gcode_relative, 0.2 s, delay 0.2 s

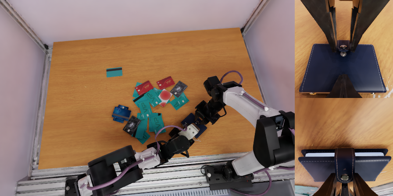R 235 -208 37, -25 32 -91, -80 -60 0, 20. L 201 -164 27, 52 -69 -50, -80 -61 1, 0. Camera 68 32 864, 34 -1 -94, -9 -100 -2

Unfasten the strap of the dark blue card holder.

T1 G91 G1 X2.5 Y-2.3 Z3.2 A4.3 B3.0 C0.1 S8.2
T2 G91 G1 X0.0 Y0.0 Z-0.6
